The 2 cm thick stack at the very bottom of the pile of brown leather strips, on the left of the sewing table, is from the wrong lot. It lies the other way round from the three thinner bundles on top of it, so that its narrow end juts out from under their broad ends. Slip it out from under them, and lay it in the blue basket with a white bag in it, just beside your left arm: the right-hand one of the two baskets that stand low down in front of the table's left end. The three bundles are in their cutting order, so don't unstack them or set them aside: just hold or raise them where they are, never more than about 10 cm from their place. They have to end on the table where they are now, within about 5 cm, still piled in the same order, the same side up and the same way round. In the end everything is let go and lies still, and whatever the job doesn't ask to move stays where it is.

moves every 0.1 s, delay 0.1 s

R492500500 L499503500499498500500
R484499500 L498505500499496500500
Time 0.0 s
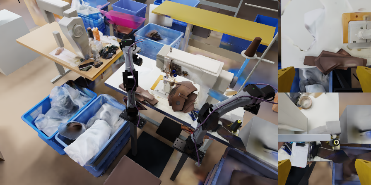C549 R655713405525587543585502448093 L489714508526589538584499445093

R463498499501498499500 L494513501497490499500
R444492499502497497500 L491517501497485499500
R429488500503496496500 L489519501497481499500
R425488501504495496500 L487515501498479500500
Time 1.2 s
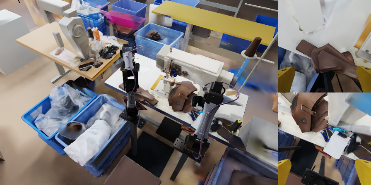C549 R592721414503586551599502490093 L481737508509595529600492495093

R453521532505488499500 L484517502498475500500
R454519535507488499500 L483518502498475500500
R454519539508487499500 L483519503497475500500
R453521542508486500500 L483522503496476501500
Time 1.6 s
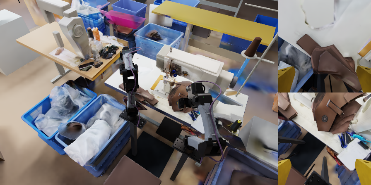C549 R574729421492586551599502513093 L478743508504596527598491516093

R453525546507485500500 L484525503495476501500
R453526547507483501500 L483528502494476500500
R453528548508482501500 L483528502494475500500
R452526548509480502500 L483527502494475500500
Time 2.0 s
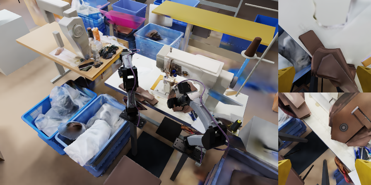C549 R558744434484587547595501532093 L474752509499598521591493540093

R450528549508477502500 L484527502494475501500
R449531549507475503500 L484528501494476501500
R449533548507474504500 L483528500493476501500
R449533546507474505500 L483528499493476501500
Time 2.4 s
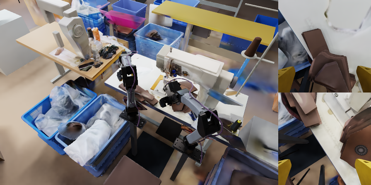C549 R547756446476587543588500548093 L471759509496599515582495556093

R451527542507475505500 L484525499494477501500
R453521540508477505500 L486524498494479501500
R458508537509480506500 L488519497495482501500
R462499535510482506500 L489517497495485501500
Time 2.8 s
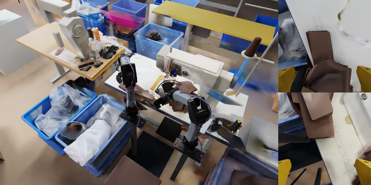C549 R537771455468588536577502563093 L467765510494599510570497571093

R469494527509485506500 L491513496495489501500
R475493520507488505500 L493511496496491501500
R480492512505491504500 L494508496496494501500
R484490509504493504500 L495506496497496502500
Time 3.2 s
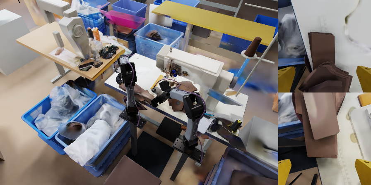C549 R532773461464586536572501570093 L466768510494599508565498576093

R486489508504494504500 L495505495497497502500
R487490507504495504500 L495505495497497502500
R487490507504495504500 L496505494497497501500
R488490507503496503500 L496505494496497501500
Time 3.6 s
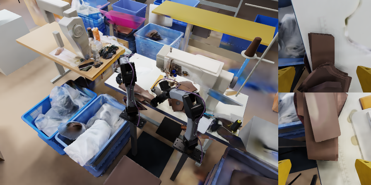C549 R531772461462585536571501571093 L466768511493599508564498577093

R489492506503496503500 L496505494496498501500
R492495503502497502500 L498504495497499501500
R497499500 L499501497
L500500498
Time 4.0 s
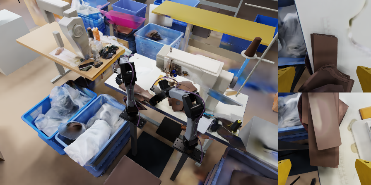C549 R529770463458583537568501573093 L465769510492599506562500578093

hold
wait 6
R502507502500499500500 L503510497
R503513504500498500500 L505520495500502500500
R502521505 L504528497
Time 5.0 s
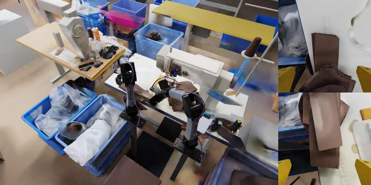C549 R528772463458583537567501575093 L466773506493600502562503578093

R501525503 L502526504503501500500
R502525502 L499520512505501501500
R503520499 L499513514506501501500
R504518498 L499512513505501501500
